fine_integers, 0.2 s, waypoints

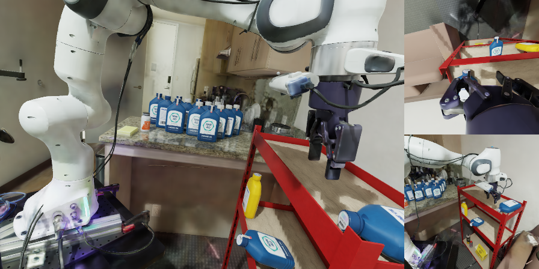R 239 -618 212, 13 -12 -98, 83 55 4, 74. Camera -196 -661 342, 75 61 -27, 66 -74 15
23882,-61769,21202,14132,26106,-735,7367

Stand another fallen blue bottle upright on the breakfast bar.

22456,-65261,20707,14782,26468,-945,7393
